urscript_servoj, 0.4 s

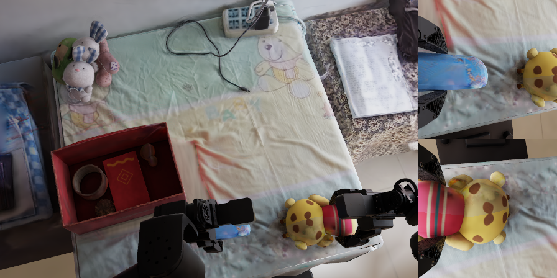R joints 19 -53 10 -128 19 39 67, 276 -260 34, 6 33 -94, 99 -17 0, 76. L joints -36 34 -68 -122 -24 67 -71, 326 24 64, -3 -32 -95, -99 13 -1, 60. Camera 210 76 1014, 34 -8 -94, -24 -97 0
servoj([0.3298, -0.9180, 0.1663, -2.2308, 0.3263, 0.6721, 1.1704]) # right
rq_move(45) # right
servoj([-0.6282, 0.5972, -1.1862, -2.1300, -0.4269, 1.1748, -1.2472]) # left
rq_move(91) # left

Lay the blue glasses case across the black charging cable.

servoj([0.3262, -0.9154, 0.1717, -2.2220, 0.3251, 0.6750, 1.1734]) # right
rq_move(116) # right
servoj([-0.5067, 0.7475, -1.0621, -2.2396, -0.3832, 1.1486, -1.1951]) # left
rq_move(152) # left
